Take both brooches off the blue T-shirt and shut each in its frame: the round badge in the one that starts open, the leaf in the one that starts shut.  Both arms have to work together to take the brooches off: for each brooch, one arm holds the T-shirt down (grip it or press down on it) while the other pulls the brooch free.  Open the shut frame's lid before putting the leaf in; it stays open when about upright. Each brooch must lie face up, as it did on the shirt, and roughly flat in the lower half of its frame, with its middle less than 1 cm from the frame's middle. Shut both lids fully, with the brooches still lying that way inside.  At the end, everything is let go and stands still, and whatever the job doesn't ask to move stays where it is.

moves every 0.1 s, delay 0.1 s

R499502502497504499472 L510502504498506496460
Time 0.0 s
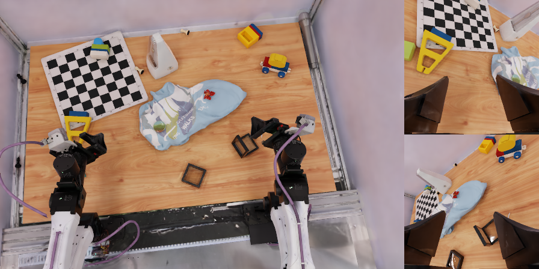C572 R549765352485525596582557498087 L407778339490538592586457527087

R498505505494508498472 L521503508495511493460
R475510507486505495480 L538507519489520487460
R456509509481502493500 L552505529485527481460
R435507509477497492500 L560499539483532477460
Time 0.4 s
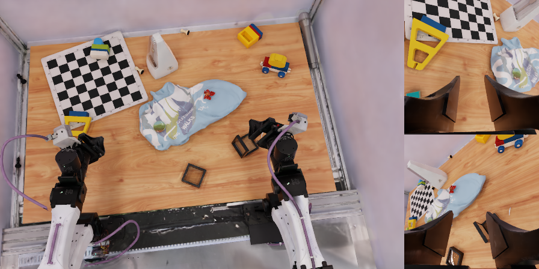C572 R546770352485533593583555493060 L410783340496546589586456526044

R427508509474495491500 L566498542482534475472
R427513507472495490500 L567497542481535474494
R426514504471493490500 L568495541482536473500
R427515501470493489500 L566497540480535473500
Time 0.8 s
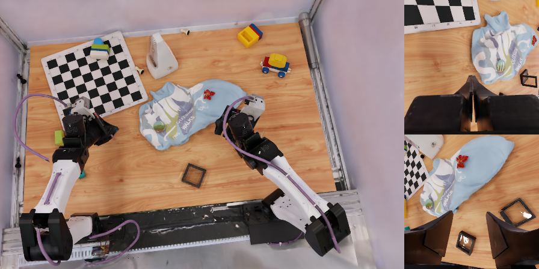C572 R516778354478566572591540491060 L428790355534565568580442514000

R426512498470492489500 L564501536479535473500
R426515497469491489500 L560503532479534475500
R427519494468490488500 L557503528479533476500
R434522493471492488500 L547504519480527480500
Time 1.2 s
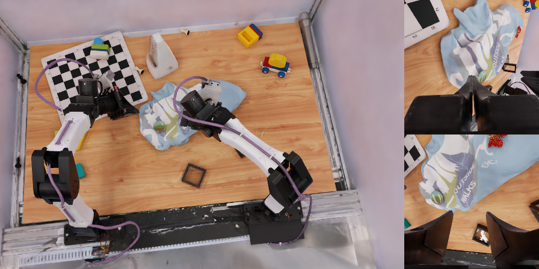C572 R490784358481586548596526491060 L444795372565565539569428507000

R439522492473493488500 L539505512481522484500
R453519490478494489500 L527507499485515488500
R464514490482495490500 L519506496489511491500
R482508488487497491500 L513507493493507493500
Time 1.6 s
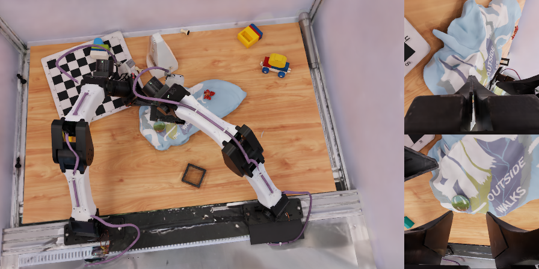C572 R467793361486596526599516495060 L454801381577562516562422507000

R492501488490498492500 L510506497497505494500
R502497486493499493500 L509510497499504495500
R506494486495500495500 L509515497499504496500
R508494487496500496500 L508519496499503497500
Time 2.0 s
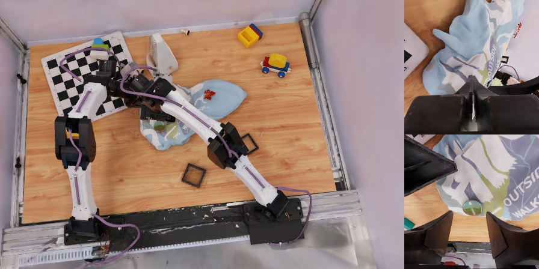C572 R461796362489598519599512496060 L455803380579560512559420509000

R506494489497500497500 L507522494497503498500
R504493490 L506521493497502499500
R503493492 L505521492496502500500
R501493494 L504520491495502501500
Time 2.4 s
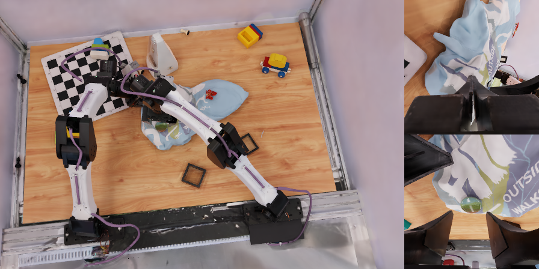C572 R463796360493598516600508495060 L456804381581557513556418507000

R500494496 L503520491495502502500
R500496498 L503519490495502502500
L503519490495502502500
L503519491495502502500
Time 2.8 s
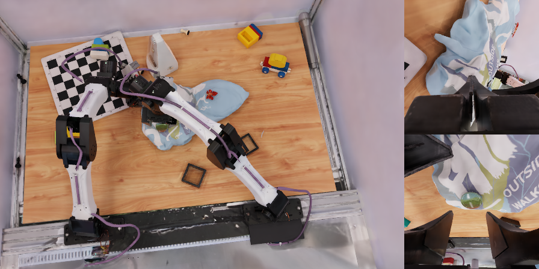C572 R463795358494599515600507495060 L457804381582556513556417506000

L502517491495502503500
L502513492496501503500
L500509493497501503500
L500506494498501503500
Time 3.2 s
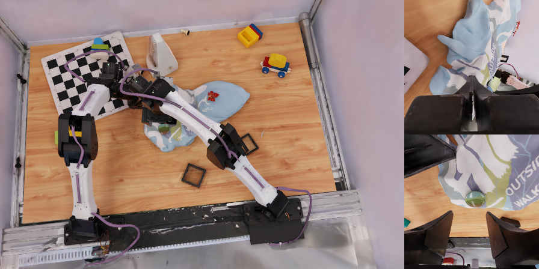C572 R463795358494599515600507495060 L458807380582556510555417508000

L499506495498500502500
L498505496
L498504497
L498503498
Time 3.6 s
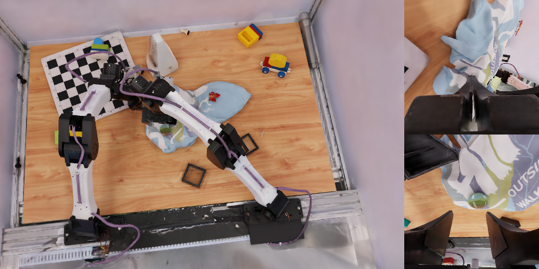C572 R463795358494599515600507495060 L458808379582556509556417509000

L498502499
hold
R499498501
R499498501
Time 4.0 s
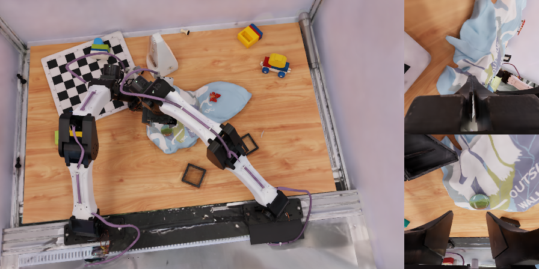C572 R463795358494599515600507495060 L458809378582557509556418509000

R499498501
R499498501 L500498501
R499498501 L500498501
R500498501 L500498501
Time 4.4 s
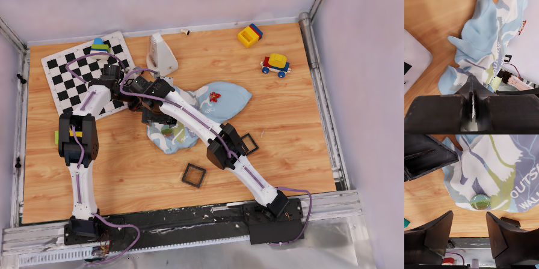C572 R463795358494599515600507495060 L457809378581558509557418510000

R500498500 L500498501
R500498500 L502487500501501495500
R500498500 L503476499501502490500
L510469501502502487500
L516461504504502484500
L527464504505502483500
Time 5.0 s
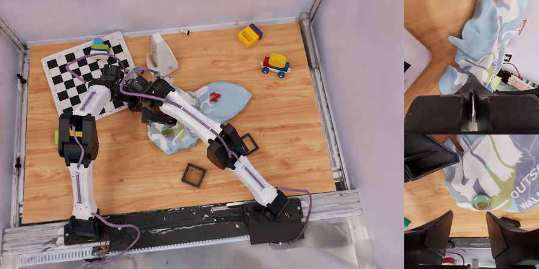C572 R463795358493599515600507495060 L458809378582557508556418510000

L538466504507502484500
L535474502507503485500
L526481502508504489500
L512487504507503492500
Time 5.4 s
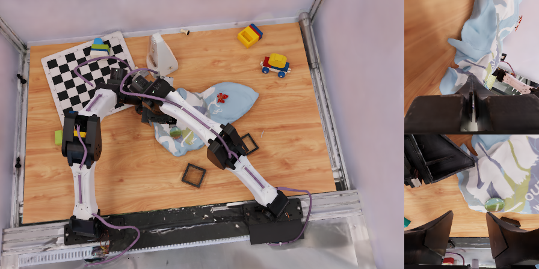C572 R463795358493599515600507495060 L465809375586550506550414511000

L501492506506502493500
L495494508506501494500
L491495510506501494500
L488496510505501495500
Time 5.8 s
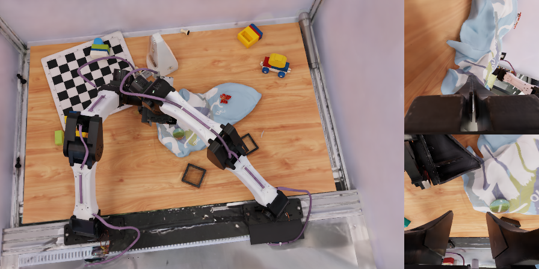C572 R463795358493599515600507495060 L467810375587549505548413508000

L486496511504501495500
L487495511503500496500
L489492511502500496500
L493488510503500496500
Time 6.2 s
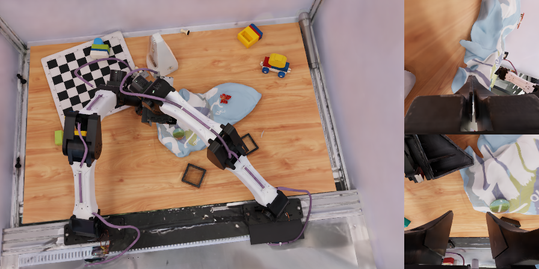C572 R463795358493599515600507495060 L463812376588548505548412508000

L496486510504500496500
L497484510504500495500
L498484510504500495500
L498484510504500495500
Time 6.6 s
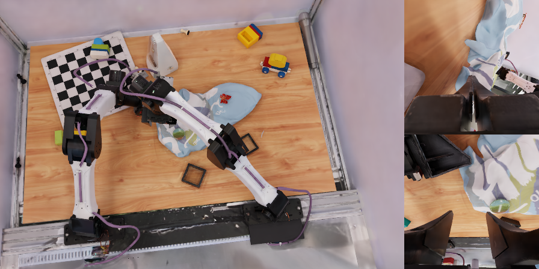C572 R463795358493599515600507495060 L462813376587548505548413509000

L498484510504500495500
L499484510504500495500
L500484509504500495500
L501484506503501496500
L502486504502501496500
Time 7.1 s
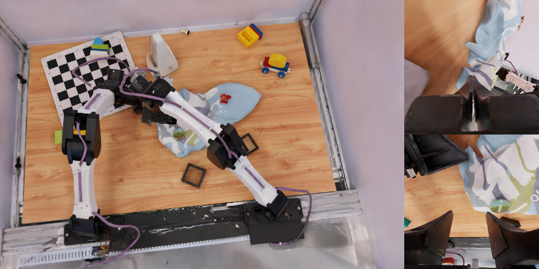C572 R463795358493599515600507495060 L461813377588548506547412508000

L502489502502501496500
L502493499
L501496498
L500498499
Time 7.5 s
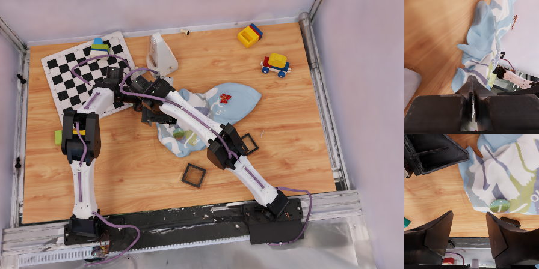C572 R463795358493599515600507495060 L462810378589545506545411506000

hold
hold
hold
hold
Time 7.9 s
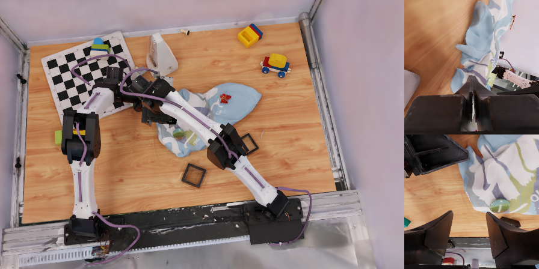C572 R463795358493599515600507495060 L462810379589544506544410505000

hold
L500498500
L500497500
L500497501
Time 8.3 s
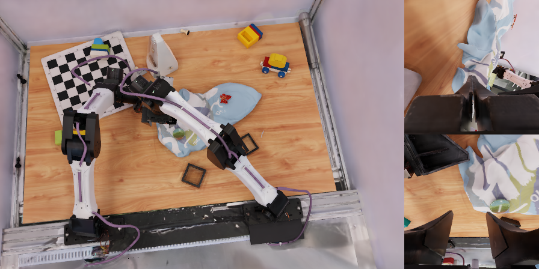C572 R463795358493599515600507495060 L462810378589544506544410506000

R502499499500491499500 L500497501
R505499497500483498500 L500497501
R510497495499467496500 L500497501
R515496492499455495500 L500497501
R520493490498443493500 L500497501
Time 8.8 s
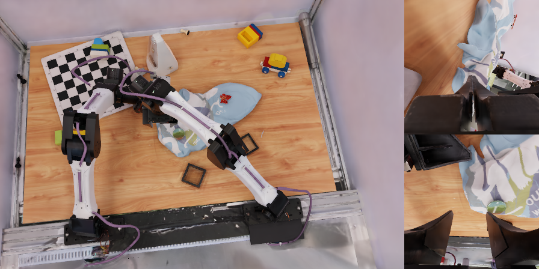C572 R464795358493599514599506511060 L462810378589544506544410507000

R524491489498436493500 L500498501
R525492488499433491500
R526494488499432490500
R521497490500431490500
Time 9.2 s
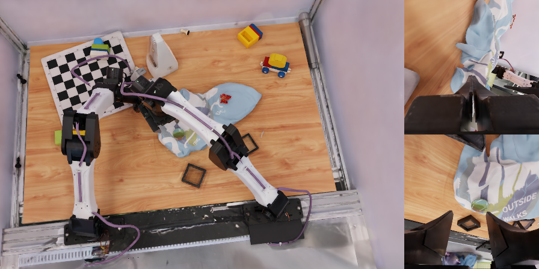C572 R470792356492599509579501561060 L462810378589544506544410506000

R515501493501431490500
R511505495502431490500 L499495500507503502500
R510506496503431490500 L498490500514507503500
R508506497504431491500 L498476500523511505500
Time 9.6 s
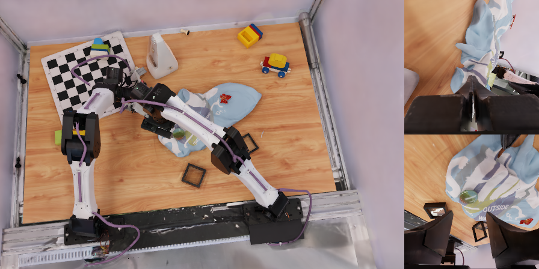C572 R475791353497600505529496596060 L462809378589544506544410504000

R505503500504430493500 L498465501529514507500
R501503502505430494500 L505461504532514508500
R497504504506430496500 L511461506533514508500
R494508504505432497500 L529476505533513509500
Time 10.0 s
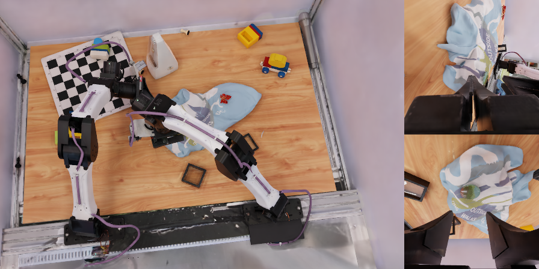C572 R477792351499600505473495596060 L461801379589545508546413482000

R492510505504433499500 L547490504534514509500
R491510505503440500500 L561501501534515509500
R493510504502446500500 L567508498534515509500
R495509502501458500500 L561511497531513508500
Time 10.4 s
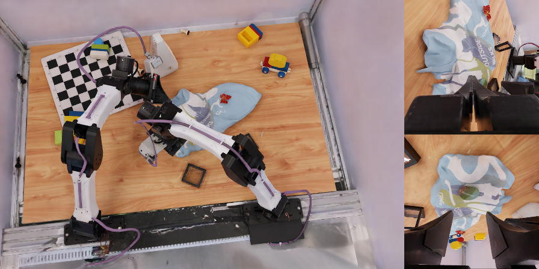C572 R478793351497600507419494559060 L475793378587548509545428447000

R495508502500471500500 L538510502523507506500
R496508500499483500500 L517506508516503504500
R497508500498490500500 L502504511510499503500
R499508498498495499500 L496503513507498502500
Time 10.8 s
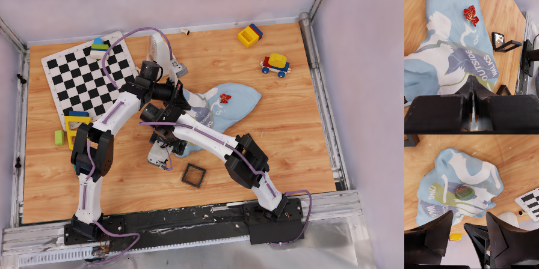C572 R476793351495600508406492534060 L489795375586550508540441430000

R501508498497497499500 L497503510506498502500
R501508497497498499500 L498502508505499502500
R502508498497498499500 L498502506504499501500
R502507498 L499502503
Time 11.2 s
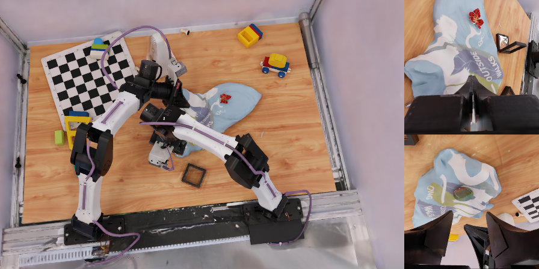C572 R475794351494600507405492531060 L488795377586551511542445428000

R502506500 L499502502
R501504501 L499501500
R501503502
R501503501
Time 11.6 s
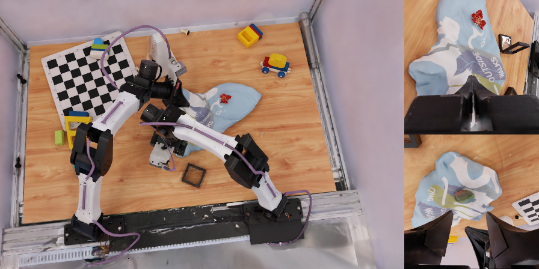C572 R476795350494600506405493530060 L488795378585551513543446427000

R501503501
R500503500
R500503500
R500503500
R500502500
R500502500
R500502500
R500502500
hold
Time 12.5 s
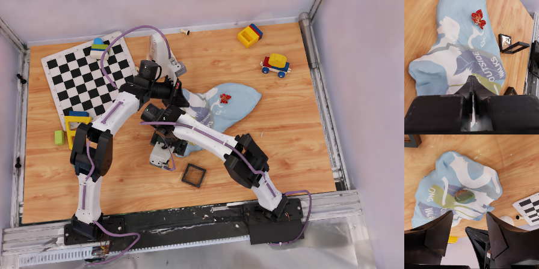C572 R476795351495600505405493530060 L488795378585551513543446427000

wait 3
L502502499493498500500
L504503498488496501500
L506506496481494502500
L508508497476493502500
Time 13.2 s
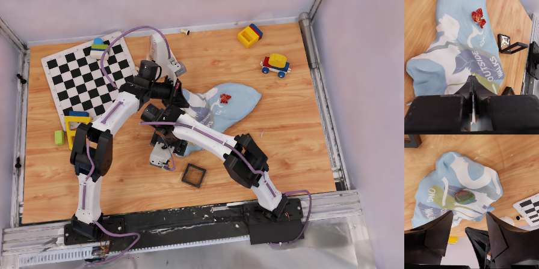C572 R476795351495600505405494530060 L488795377585551512544443430000

L510515497472492503500
L510526494468492504500
L509533490467493505500
L509532489469494506500
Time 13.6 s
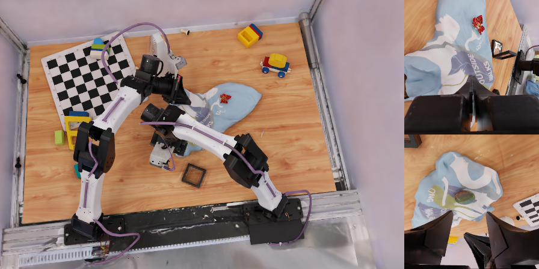C572 R476795351495600505405494530060 L489793378584554509549432446000

L510532490478497504500
L513534491486499502500
L511537490491501501500
L509540490493501501500
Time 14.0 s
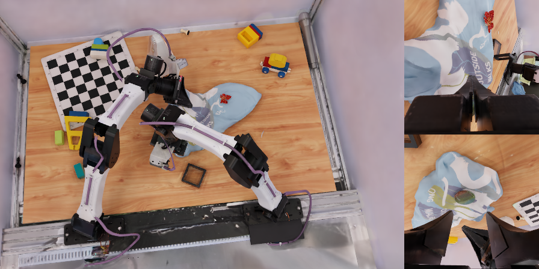C572 R476795351495600505405494530060 L490798378582557504553426459000

L505544491494502502500
L503545492494501502500
L502542493494501502500
L501538492494501502500
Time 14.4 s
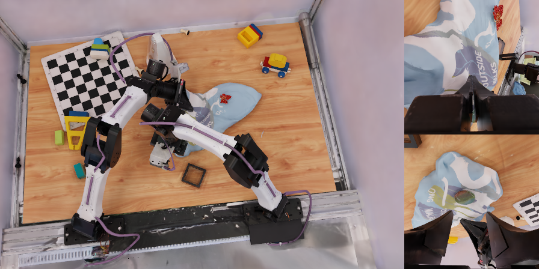C572 R476795351495600505405494530060 L491803376582557503554425461000

L502532493494501501500
L503528494495501501500
L503526495495501501500
L503525494495501501500
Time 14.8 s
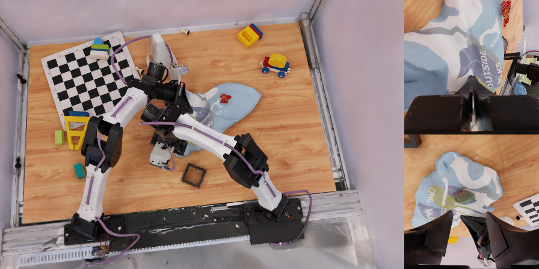C572 R476795351495600505405494530060 L491806376582558502554425462000

L503525494494501501500
L503525494494501501500
L502523494495501502500
L500520495496501503500
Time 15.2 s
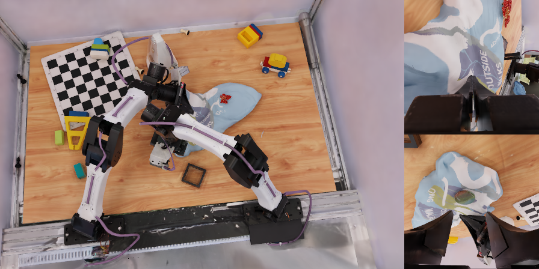C572 R476795351495600505405494530060 L491807375583556501552423463000

L499518497497500504500
L498517498498499505500
L497516498498499506500
L497516498499499506500
